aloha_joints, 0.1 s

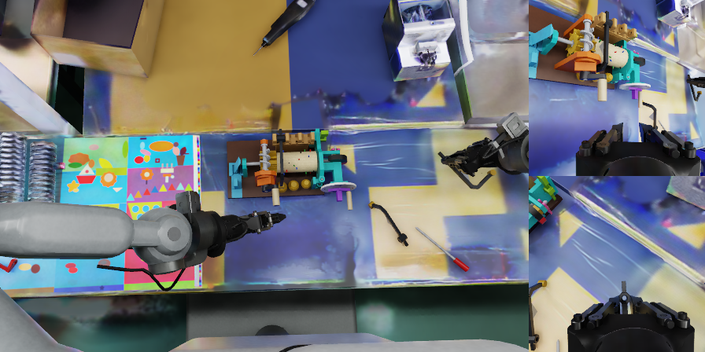R joints 33 12 -99 88 62 -28 -30, 443 -418 107, 23 27 -94, 64 -76 -6, 16. L joints 147 42 -69 -126 -144 -12 -9, 301 -10 195, 24 -68 -69, 1 -71 70, 25. Camera 136 23 1135, 26 -1 -96, -3 -100 0
[2.564, 0.733, -1.202, -2.195, -2.519, -0.202, -0.153, 0.28, 0.569, 0.211, -1.735, 1.532, 1.091, -0.492, -0.515, 0.18]

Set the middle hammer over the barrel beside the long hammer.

[2.564, 0.733, -1.202, -2.195, -2.519, -0.202, -0.153, 0.28, 0.594, 0.194, -1.707, 1.596, 1.169, -0.564, -0.492, 0.00]
